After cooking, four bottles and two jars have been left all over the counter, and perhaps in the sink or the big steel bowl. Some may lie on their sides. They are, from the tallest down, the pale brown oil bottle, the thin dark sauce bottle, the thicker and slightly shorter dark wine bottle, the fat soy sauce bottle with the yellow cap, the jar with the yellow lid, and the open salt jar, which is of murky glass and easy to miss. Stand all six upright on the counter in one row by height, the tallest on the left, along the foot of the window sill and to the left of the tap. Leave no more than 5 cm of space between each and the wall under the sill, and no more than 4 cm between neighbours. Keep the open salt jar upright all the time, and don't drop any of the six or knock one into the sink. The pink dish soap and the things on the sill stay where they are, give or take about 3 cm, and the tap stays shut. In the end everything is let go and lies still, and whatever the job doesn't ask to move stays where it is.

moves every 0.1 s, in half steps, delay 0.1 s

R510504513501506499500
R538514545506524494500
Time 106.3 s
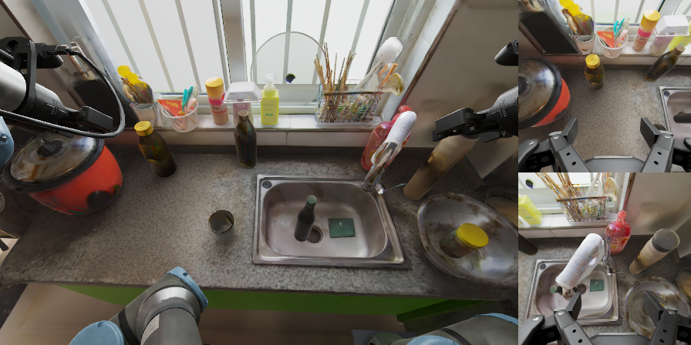C552 R594587335503587549600500493088 L407588344503587549600498497088

R575528586513546490500
R611540612520566485500
R634548618525576485500
R643548605531580485500
R637544582532574487500
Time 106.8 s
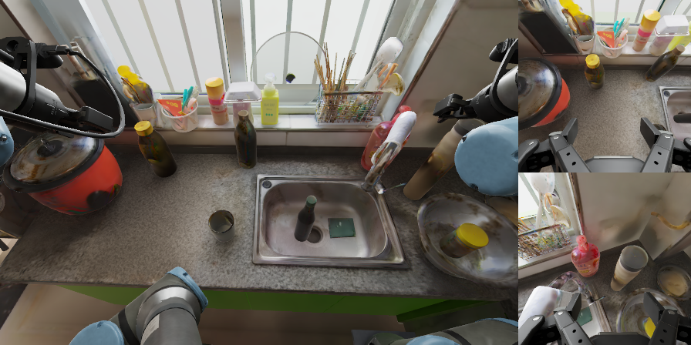C552 R615595355532579552588496453088 L407588344503587549600498497088

R614536557529560487500
R577524532520540491500
R534512513510518496500
R509502503
hold
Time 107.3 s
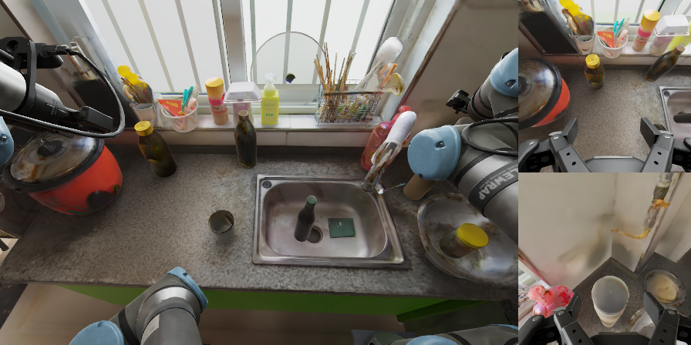C552 R634601365555567549566501425088 L407588344503587549600498497088

hold
hold
R503510503
R506520506
R509528508
R509528508
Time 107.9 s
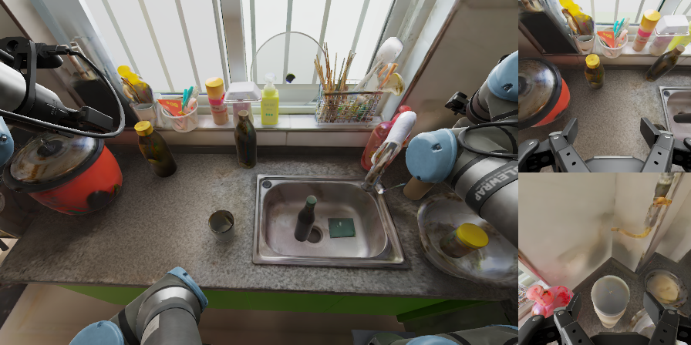C552 R634603365555567549566501425088 L407588344503587549600498497088

R510530510
R512532511
R512532511
R513532510
R510524507
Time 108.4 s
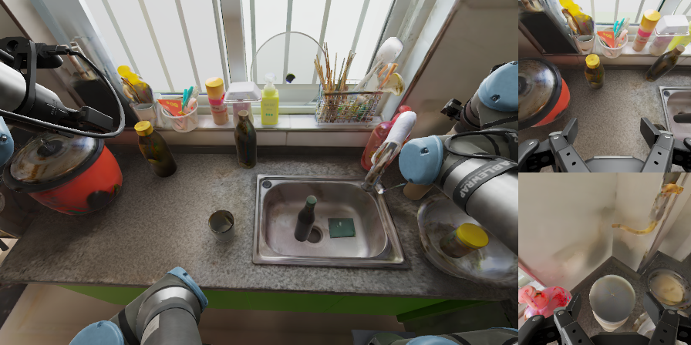C552 R637609368555567549566501425088 L407588344503587549600498497088

R509518505
R504514504
R504512504
R501508501
R501504501497500500460
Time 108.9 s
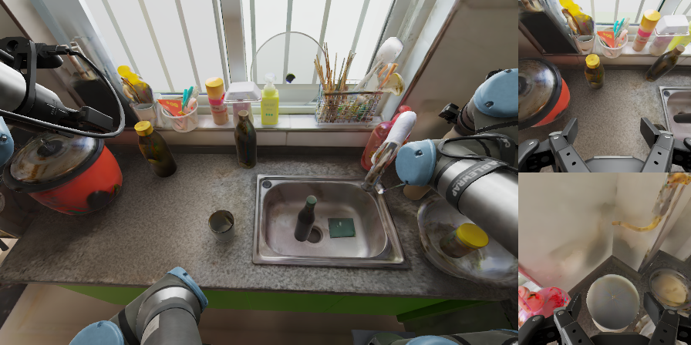C552 R638612369555567549566501425088 L407588344503587549600498497088

R500502500499500501460
R500502500500500500460
R500500500500500500460
R500500500500500500460
R500500500499500501460
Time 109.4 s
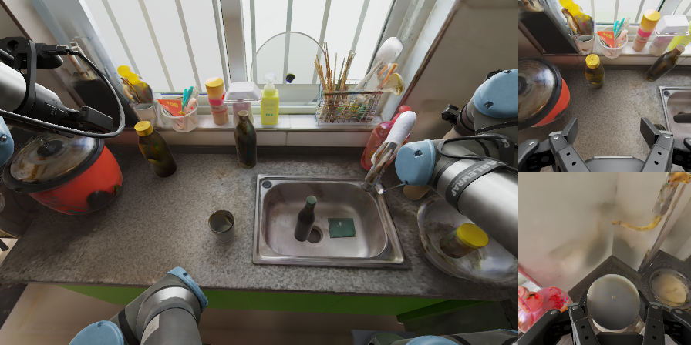C552 R638613369555567549566500425066 L407588344503587549600498497088

R500484500500500500460
R500468500
R499434499
R496416499
R487388493
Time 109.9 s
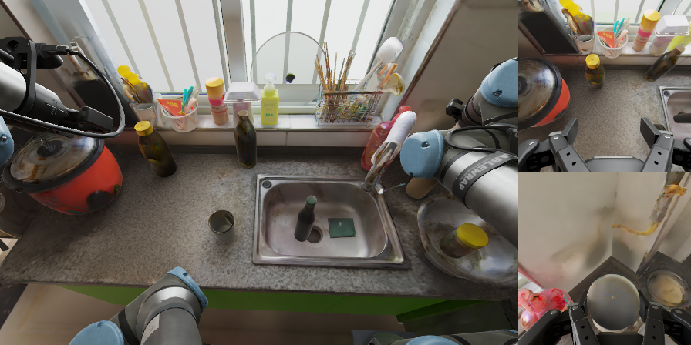C552 R638606369555568548566500425066 L407588344503587549600498497088

R483378489
R474366484
R470370482
R463372478
R460374475
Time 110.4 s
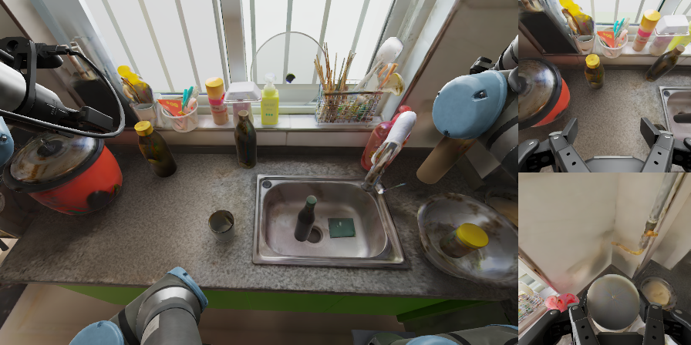C552 R633579366555568548566500425066 L407588344503587549600498497088

R453378471500496500490
R447378468501494499490
R440384464503478500490
R437386464503466500490
R433392460500456500490
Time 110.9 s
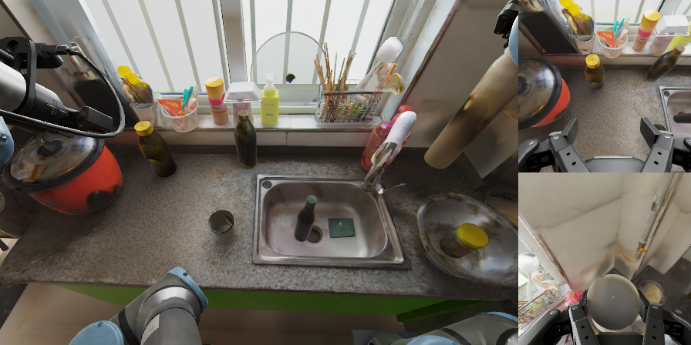C552 R621553359552567553572500430066 L407588344503587549600498497088

R430392460500458500490
R426396456500458500490
R423398456500458500490
R420402453500460500490
R418404452500460500490
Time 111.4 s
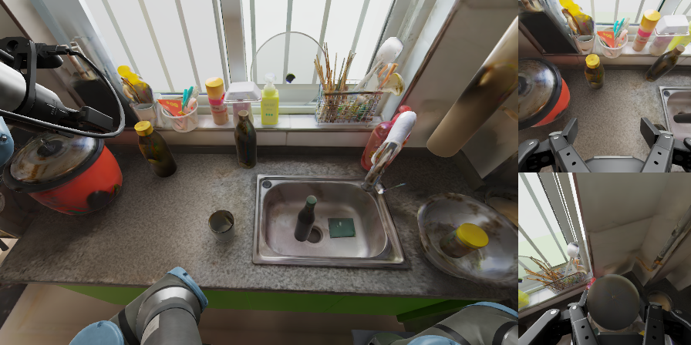C552 R605530350531568567591500458066 L407588344503587549600498497088

R416408449501462501490
R413410449500462500490
R411412448500464500490
R411414448500464500490
R410418447501466501490
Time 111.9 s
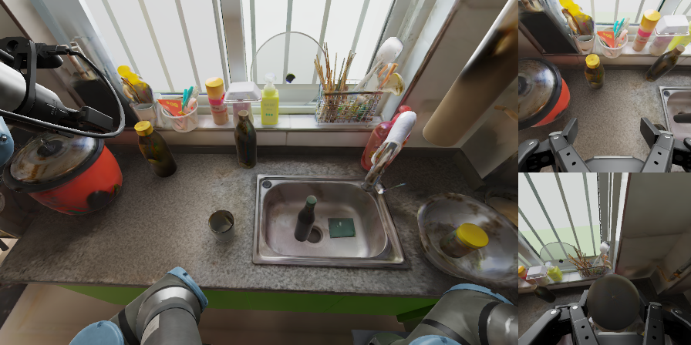C552 R585509338510568573599500486066 L407588344503587549600498497088

R408420448501466501490
R420432453500470500490
R433446463500476500490
R464472479500488500490
R483486492
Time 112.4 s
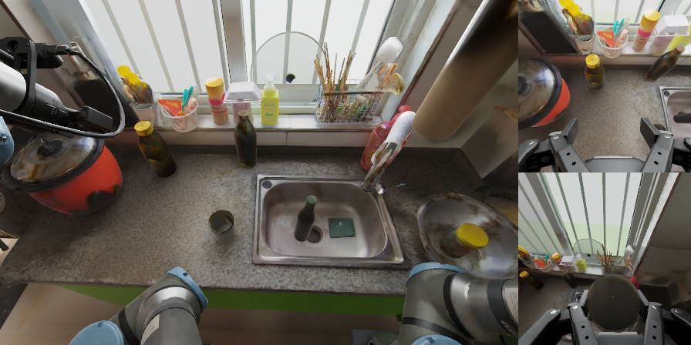C552 R568494328493568573600501509066 L407588344503587549600498497088

hold
hold
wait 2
R494500503
R476502510500498500490
R447506524499496499490
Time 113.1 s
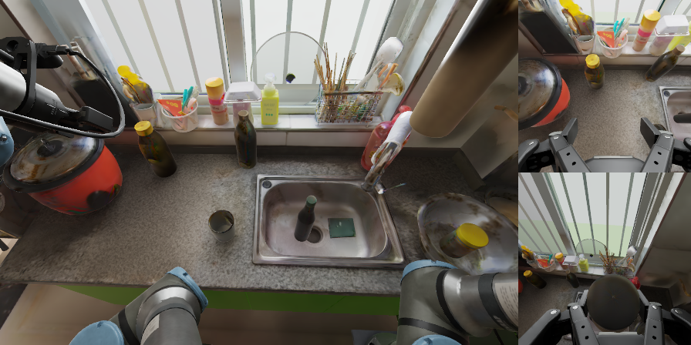C552 R566493328492568573600501510066 L407588344503587549600498497088

R413512536499494499490
R386520549497494500490
R363530559497492500490
R344540572496490499490
R328552581496488499490
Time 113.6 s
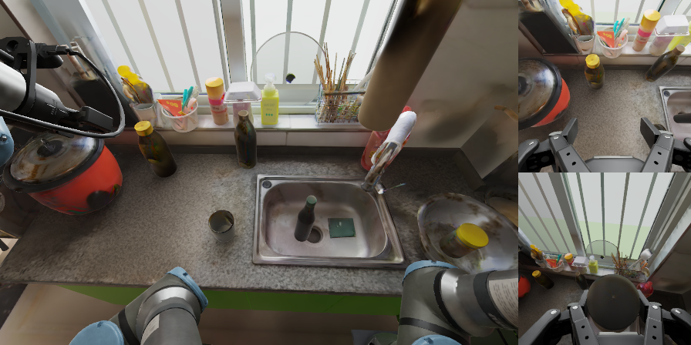C552 R544497338489569572599500515066 L407588344503587549600498497088

R319566590497488500490
R314582598497486500490
R311600604497484500490
R314614610497484500490
R318630611497484500490
